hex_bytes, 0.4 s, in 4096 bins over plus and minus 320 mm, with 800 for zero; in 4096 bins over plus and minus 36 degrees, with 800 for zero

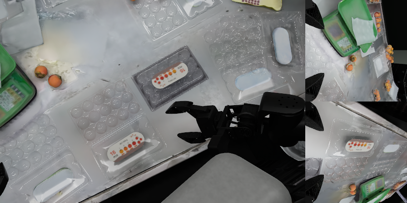R 56 931 118, -80 60 3, -42 -60 68, 92. L -448 800 1, -2 58 82, 100 0 2, 92. Camera 1025, 0 98 20, 100 0 0

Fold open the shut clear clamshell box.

8527C47FE80088982A000800800800800800800000
